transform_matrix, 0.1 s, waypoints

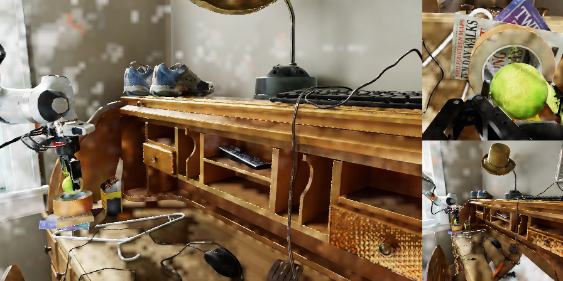R 675 239 136, 7 -2 -100, 21 98 0, 61. Camera 236 -655 453, 78 59 -18, 61 -80 1
matrix: -0.976 0.207 0.067 0.675 0.207 0.978 -0.016 0.239 -0.069 -0.002 -0.998 0.136; gripper: 0.061

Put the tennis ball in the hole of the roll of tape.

matrix: -0.976 0.207 0.063 0.670 0.206 0.978 -0.019 0.238 -0.066 -0.006 -0.998 0.123; gripper: 0.022
